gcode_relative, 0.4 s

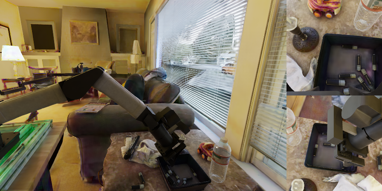R 603 -17 72, 59 9 -80, 8 -100 -6, 61. Camera 347 -487 500, 27 93 -26, 96 -27 3

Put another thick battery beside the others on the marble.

G91 G1 X11.9 Y-4.1 Z-25.0 A-0.2 B-1.5 C-0.2 S60.8
